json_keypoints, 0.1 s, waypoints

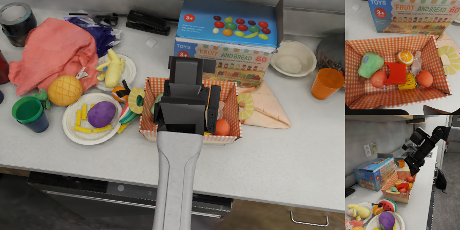R 492 -3 168, 61 -11 -78, -6 -99 8, 68. Camera 156 -1 769, 50 6 -86, 13 -99 0
{"arm": {"points": [418.6, 9.5, 261.5, 495.0, 40.5, 163.9, 489.3, -46.9, 171.2]}}

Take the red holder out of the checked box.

{"arm": {"points": [436.1, 14.0, 247.0, 508.6, 42.1, 145.7, 502.2, -44.7, 154.8]}}
